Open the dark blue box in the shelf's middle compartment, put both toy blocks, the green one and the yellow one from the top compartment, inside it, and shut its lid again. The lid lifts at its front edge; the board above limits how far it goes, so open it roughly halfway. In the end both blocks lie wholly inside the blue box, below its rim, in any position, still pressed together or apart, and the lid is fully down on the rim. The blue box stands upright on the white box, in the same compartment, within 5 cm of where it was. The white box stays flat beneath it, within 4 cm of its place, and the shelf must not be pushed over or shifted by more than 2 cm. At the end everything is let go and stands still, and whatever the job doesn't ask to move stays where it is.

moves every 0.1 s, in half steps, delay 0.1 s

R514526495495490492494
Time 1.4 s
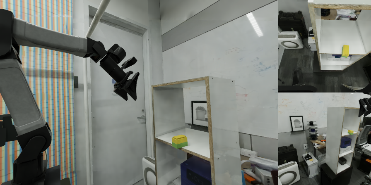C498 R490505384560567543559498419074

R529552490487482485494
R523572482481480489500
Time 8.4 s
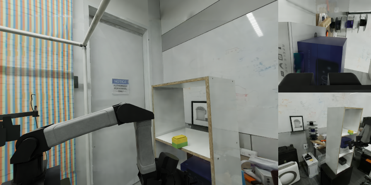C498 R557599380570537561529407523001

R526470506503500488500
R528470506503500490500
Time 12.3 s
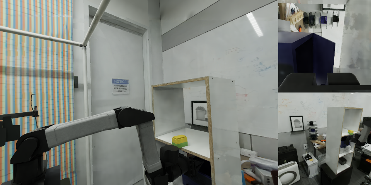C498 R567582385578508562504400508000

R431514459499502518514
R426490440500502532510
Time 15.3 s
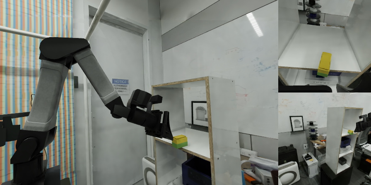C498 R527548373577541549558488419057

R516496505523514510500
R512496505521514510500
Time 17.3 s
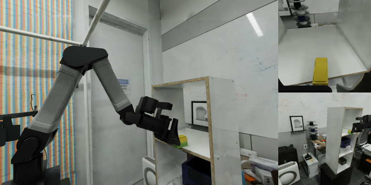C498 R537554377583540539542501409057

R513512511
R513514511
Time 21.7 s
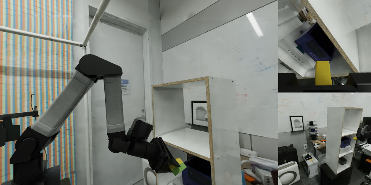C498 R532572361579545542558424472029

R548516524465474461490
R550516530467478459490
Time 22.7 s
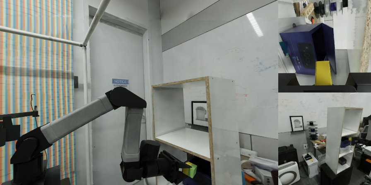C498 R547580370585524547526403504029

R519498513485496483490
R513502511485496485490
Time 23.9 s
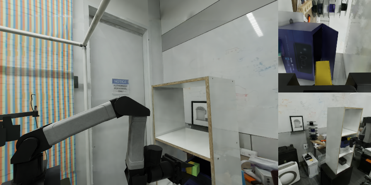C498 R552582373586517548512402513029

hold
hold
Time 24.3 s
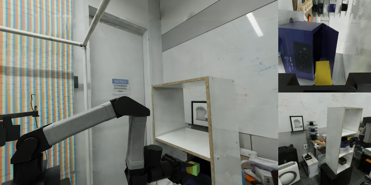C498 R552581373586517548511402515029

R513504509500500502490
R527506518498500506490
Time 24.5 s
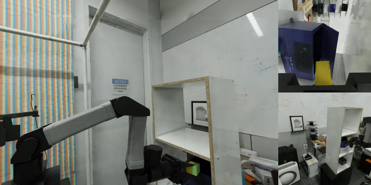C498 R552582373586518547512402515029

R534504525
R536500527498500504490
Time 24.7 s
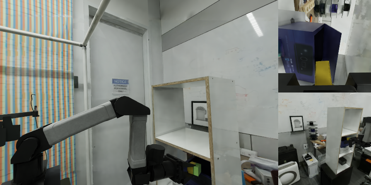C498 R555583375586520547514402516029

R536500525496500504490
R534504523492500505490
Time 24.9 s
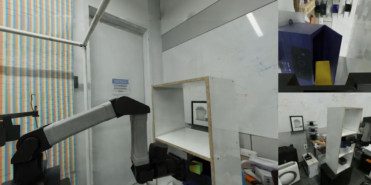C498 R558583377585522548515403517029

R533504520490500503490
R533502520488498503490
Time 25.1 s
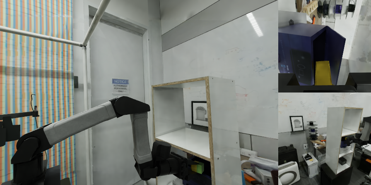C498 R561584379584525547518404520029

R529502518484498501490
R525504516480496501490
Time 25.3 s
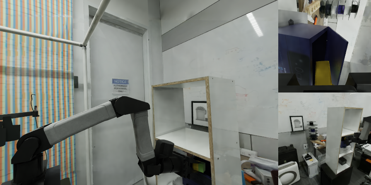C498 R564584381584528547519405523029

R517502511484498499490
R513502509482496499490
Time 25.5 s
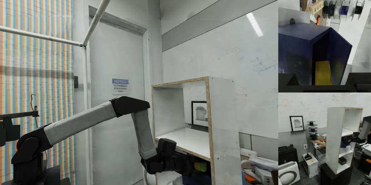C498 R566585383583532546520406528029

R514504507480494499490
R514504507478494498490
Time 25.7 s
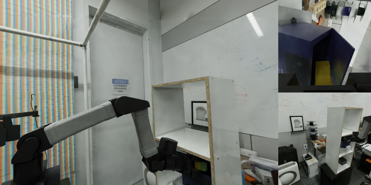C498 R566586384582534546520408533029

R515500509474490494490
R515502509468488494490
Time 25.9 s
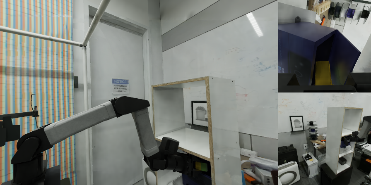C498 R568586384581537545520410538029

R509502509472490494490
R506498504482492493490
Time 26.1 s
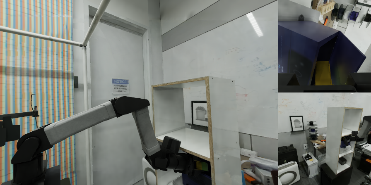C498 R569586385580540545518413546029

R504496502490496493490
hold
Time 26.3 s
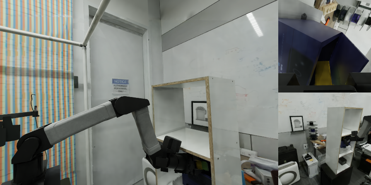C498 R569586385580541544516415550029

hold
hold
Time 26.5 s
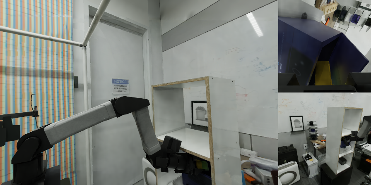C498 R569586385580541544515415551029

hold
hold
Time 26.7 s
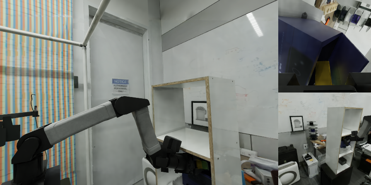C498 R569586385580540544514415552029

hold
hold
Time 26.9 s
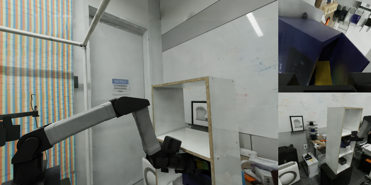C498 R569586385580541544514416552029

hold
hold
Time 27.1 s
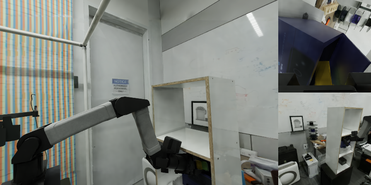C498 R569586385580541544514416552029

hold
R498504500500500502514
R496510498500500506500
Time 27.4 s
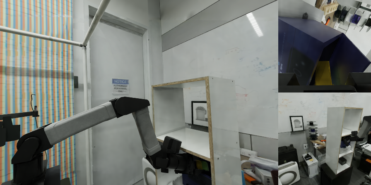C498 R569586385580541544514416552030

R496512498
R496512498500500506489
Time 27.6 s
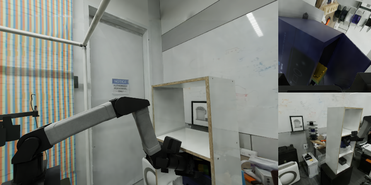C498 R569587385580541544515416552043

R498506500500500502500
R500502500
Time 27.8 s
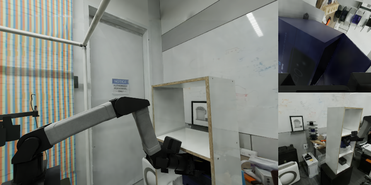C498 R569587385580541544515416552034

R500498500502500500510
R500496500502500498506
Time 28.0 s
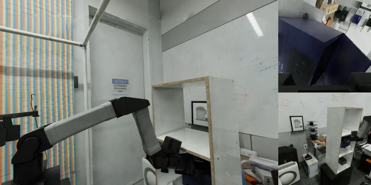C498 R569587385580541544515416552036

R500496500502500498507
R500498500
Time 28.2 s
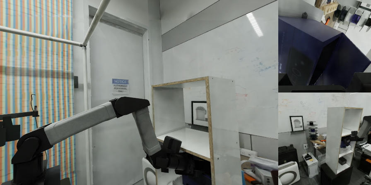C498 R570586386580540544514415552041

R479506490514504501500
R457512481528510502500
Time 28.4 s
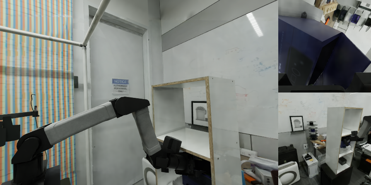C498 R570585386581538544513415551042

R446516476538512505486
R446520474543514509486
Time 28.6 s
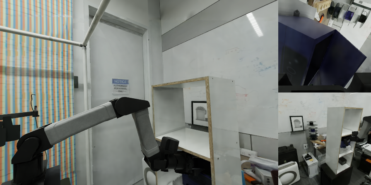C498 R568583385583531545509411544038

R465508483542510503484
R479502490540508499500
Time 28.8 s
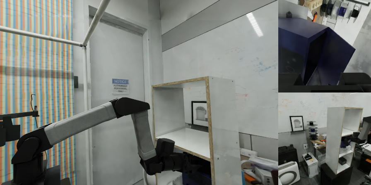C498 R565580383586523546507406534023

R488496495537506493486
R498486500535506489500
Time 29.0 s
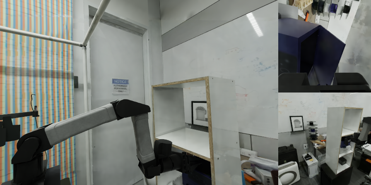C498 R565578383587514547503403524013

R502484504533506488491
R504480504531504486500
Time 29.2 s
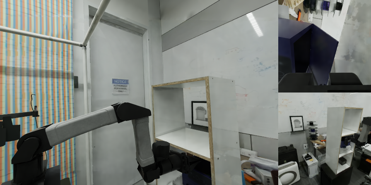C498 R565576383589505546497401516005

R506486506525502490494
R508496505518502495500
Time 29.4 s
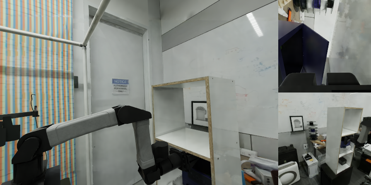C498 R565573383589496545491401509000

R510506507512500501500
R513508511510500503500
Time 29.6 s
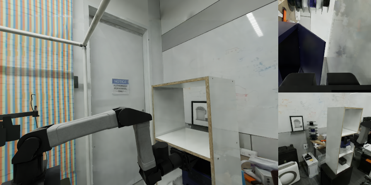C498 R566573384589493544489401506000

R517508515508500499500
R521508520508500497500
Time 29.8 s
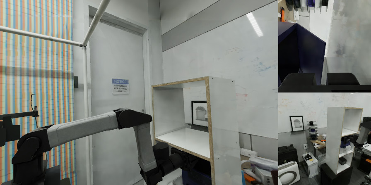C498 R567573384589491544488401504000

R517516517506498500500
R513524515506498504500
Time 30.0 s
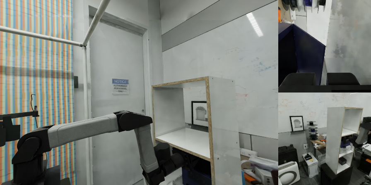C498 R569572386589487544485401502000

R496554504501500516500
R482584497496500528500
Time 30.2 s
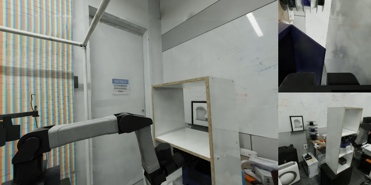C498 R570572387589486544484401502000

R480578497496498526500
R476580496494498526500
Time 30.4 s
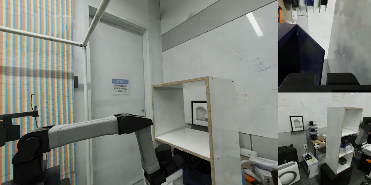C498 R570576387590490543487401503000

R476582496494498528500
R476586494494498530500
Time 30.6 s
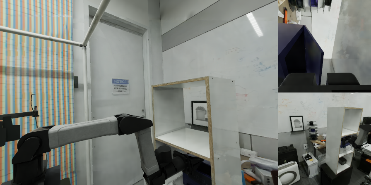C498 R570579386590494543491400505000

R474586494494498530500
R472586494492498531500
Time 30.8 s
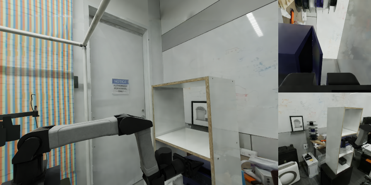C498 R569584386590500544497400507000

R472586494492498531500
R476576496494498530500
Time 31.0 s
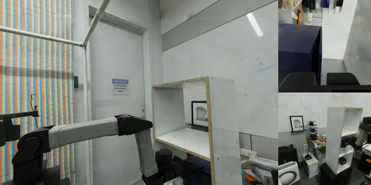C498 R568589386590507543503400509000

R478566496494498526500
R478562496494498524500
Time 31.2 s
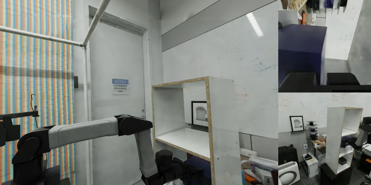C498 R568590386590509543505401510000

R478558496496498524500
R484534499501498514500
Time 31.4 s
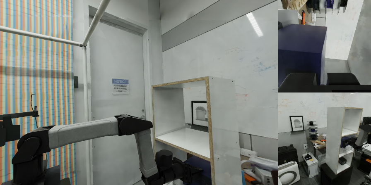C498 R568590386590509543505401510000

R488510501504498504500
R496476504509498493500
R506440506516498479500
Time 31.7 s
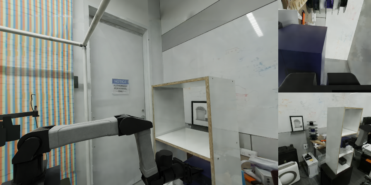C498 R568590386590508543504401510000

R506452506513498483500
R503480508508498495500
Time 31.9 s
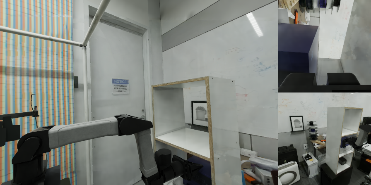C498 R569584386590500544496400507000

R498502504
R496508504
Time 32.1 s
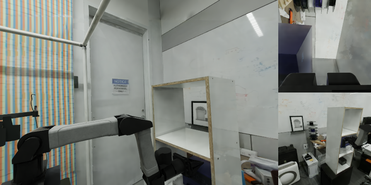C498 R569582386590497543494400506000

R496508504
R496506504
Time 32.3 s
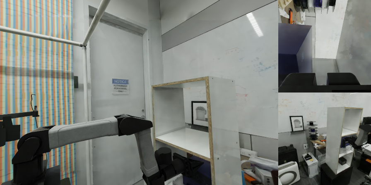C498 R569582386590497544494400505000

R496506504
R496506502
